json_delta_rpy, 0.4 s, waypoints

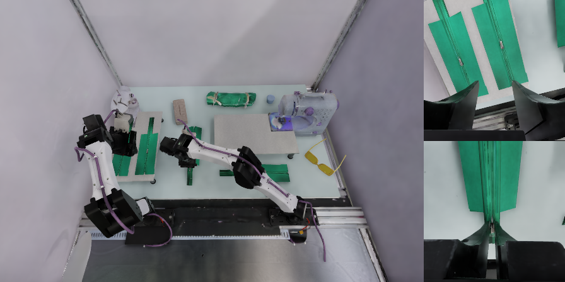R 230 142 48, 36 -3 -93, -5 -100 1, 8. L 244 383 187, 54 -16 -83, -25 -97 2, 54. Camera -183 19 958, 51 2 -86, 0 -100 -2

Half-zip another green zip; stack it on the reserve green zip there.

{"right": {"position": {"x": -1.2, "y": -18.5, "z": 74.9}, "rotation": {"roll": -0.5, "pitch": -1.0, "yaw": 1.0}, "grip": 0.02}, "left": {"position": {"x": -32.3, "y": -30.4, "z": 8.2}, "rotation": {"roll": 1.7, "pitch": 5.1, "yaw": -15.2}}}
